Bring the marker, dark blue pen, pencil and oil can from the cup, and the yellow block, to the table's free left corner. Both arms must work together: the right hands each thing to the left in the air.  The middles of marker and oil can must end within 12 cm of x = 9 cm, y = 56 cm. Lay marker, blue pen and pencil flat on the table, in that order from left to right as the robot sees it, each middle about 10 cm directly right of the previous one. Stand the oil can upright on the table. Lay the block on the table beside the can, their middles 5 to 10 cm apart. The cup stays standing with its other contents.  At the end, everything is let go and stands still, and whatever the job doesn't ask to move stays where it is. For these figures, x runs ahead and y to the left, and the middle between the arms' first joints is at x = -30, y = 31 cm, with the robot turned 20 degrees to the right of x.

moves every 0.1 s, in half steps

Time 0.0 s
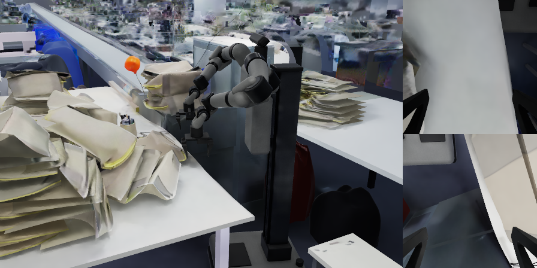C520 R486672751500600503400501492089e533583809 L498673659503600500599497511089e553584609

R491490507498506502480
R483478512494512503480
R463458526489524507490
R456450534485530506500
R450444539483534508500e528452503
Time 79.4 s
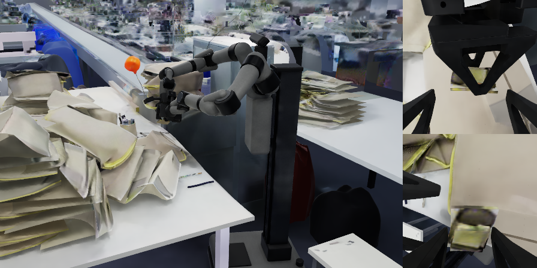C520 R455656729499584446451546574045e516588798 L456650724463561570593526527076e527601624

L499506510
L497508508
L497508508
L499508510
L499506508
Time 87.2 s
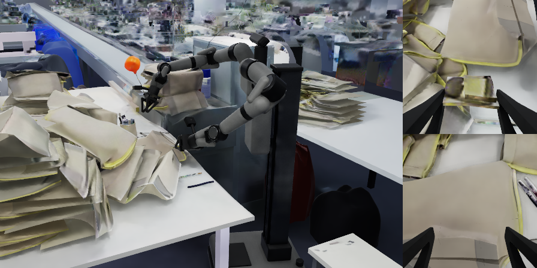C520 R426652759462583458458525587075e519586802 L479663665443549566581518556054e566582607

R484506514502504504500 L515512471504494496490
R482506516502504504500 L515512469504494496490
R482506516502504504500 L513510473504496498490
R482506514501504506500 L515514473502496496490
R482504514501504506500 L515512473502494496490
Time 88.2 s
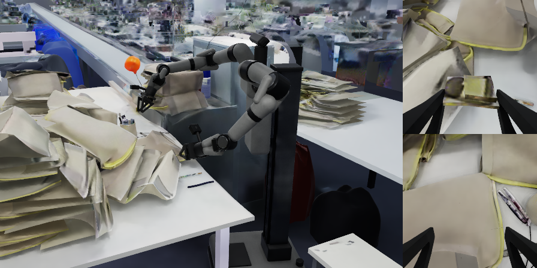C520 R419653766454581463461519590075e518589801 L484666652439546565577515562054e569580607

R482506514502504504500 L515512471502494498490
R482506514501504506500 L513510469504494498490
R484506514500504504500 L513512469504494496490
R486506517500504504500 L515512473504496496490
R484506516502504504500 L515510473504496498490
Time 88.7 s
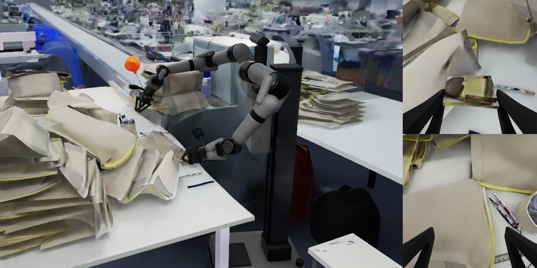C520 R415654770449579466463516592075e517590801 L487668646437545563575514565054e570580607

R482504514502504504500 L513512471502494498490
R482506514502504504500 L515512471502494496490
R484504514500504504500 L513510475504496496490
R487506513500504504500 L513510473504496498490
R484506514502504504500 L513510471504494498490
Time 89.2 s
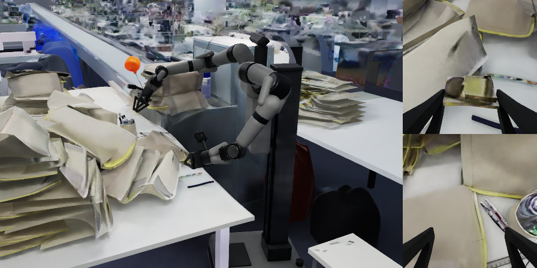C520 R411654772445577468465514593075e517591800 L489670640435544562573512567054e570580607

R482506514501502506500 L513510471504494498490
R482506514501504506500 L515510471
R486506515 L515510473502496498490
R486506515500504504500 L513510471502494498490
R484504514500504504500 L513510471504494498490
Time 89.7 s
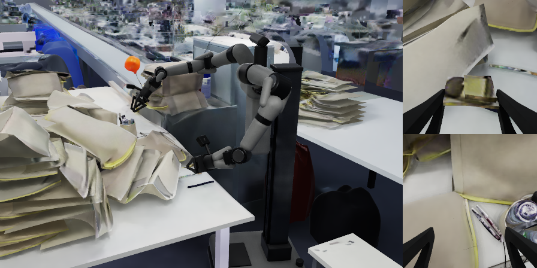C520 R407655776441575470467511594075e516592799 L492671633433543560570511570054e570581607

R484506514502504504500 L515512471504496498490
R484508514502504504500 L515510471504496498490
R485506512 L513508475504496498490
R484506514502502504500 L511510473502494498490
R484506514501504506500 L511510471502494498490
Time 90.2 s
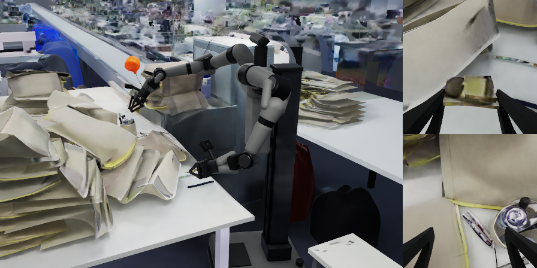C520 R403655779438574473469508595075e514594798 L495673627431542559568509573054e570582606

R485506512499504506500 L511512471504494498490
R484508514502504504500 L511512471
R486506517 L509510475502496500490
R485504512500504504500 L504510478504496500490
R485504512499504506500 L502514478504496498490
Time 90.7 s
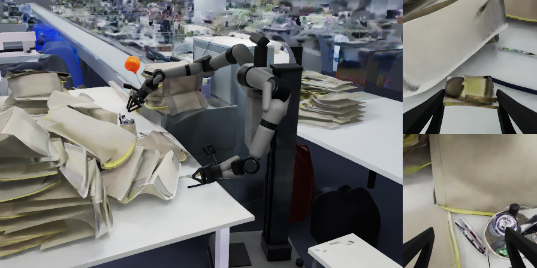C520 R400656782434571476472507596075e513596796 L497676620429541557565507576054e570584606

R484506514502504504500 L501518476504496498490
R486510517502504504500 L501518476504496500490
R487506513 L502516480504496500490
R485506510500502504500 L502518482504496500490
R485506512502504504500 L500518480504496500490
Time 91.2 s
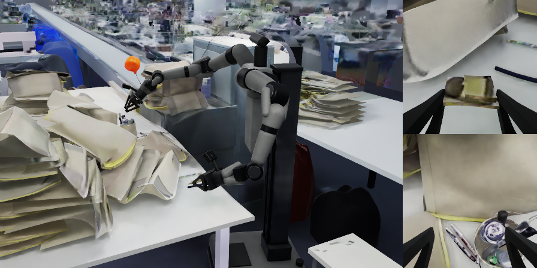C520 R396656786431569479475504597075e511597795 L498679614427540556562505578054e569588605

R485506510 L500520478504494500490
R486508515502504504500 L500520478504494500490
R486506515 L500520480
R487506513500504504500 L500518480504496500490
R487508511500502504500 L500518478
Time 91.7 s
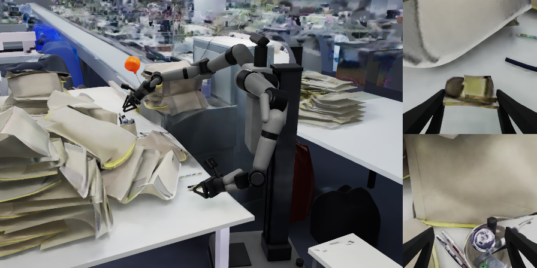C520 R392657789428567482478502597075e509599792 L498684608425539554559504580054e568594605

R485506508499502506500 L502520478504496498490
R489510509 L502518480
R491510507500502502500 L502518484504496500490
R493508505 L499512488
R496508504500502502500 L501514492
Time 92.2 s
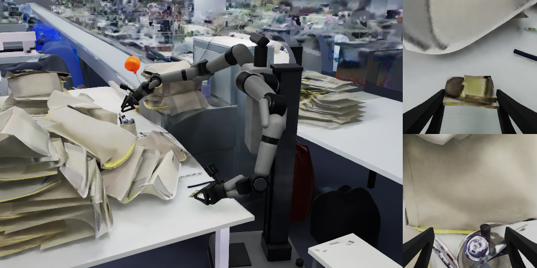C520 R389658791425564484479500598075e507600790 L498688603424538552557502582054e567599605

R497510506 L501512492
R497512508 L499514490502496500490
R497514508500502502500 L501514492
R498512504 L501512492
R498514502 L501510492
